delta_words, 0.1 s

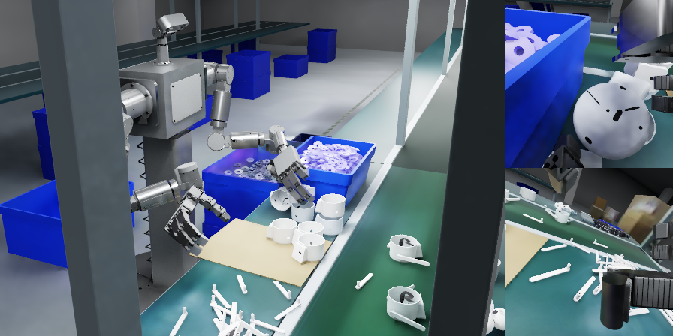R -116 698 1380, 88 36 -31, 42 -29 86, 124, tips -60 -28 152, -103 -170 146, -79 -190 142, -6 -90 64. L 186 780 1899, 50 84 24, 45 -2 -89, 119, tips -61 52 146, -91 187 128, -69 212 123, -11 105 33. Camera 887, 0 34 94, 100 0 0

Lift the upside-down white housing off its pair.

R right 0 tipaway 0 L right 1 down 1 tipaway 0 close 41t505516493i508487502m518469507r500500500
